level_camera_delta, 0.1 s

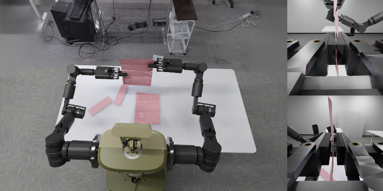R 60 870 679, -100 -4 3, 3 -4 100, 8. L -108 981 681, 100 1 -4, -4 -1 -100, 1. Camera 1379, 2 89 46, 100 -2 0

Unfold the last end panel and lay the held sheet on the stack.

R500500500500500500542 L501498499500500500499
